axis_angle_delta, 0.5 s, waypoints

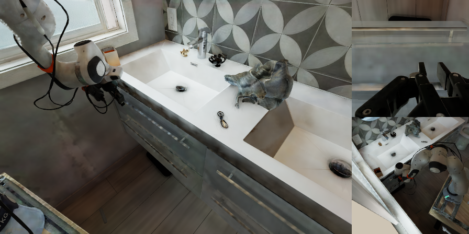R 601 137 -127, 19 -7 -98, 30 95 -1, 19. Camera 106 -475 434, 63 36 -69, 46 -89 -5

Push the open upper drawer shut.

position: -4.5 1.5 2.8; rotation: 0.82 0.45 0.36 0.4; gripper: 6.2
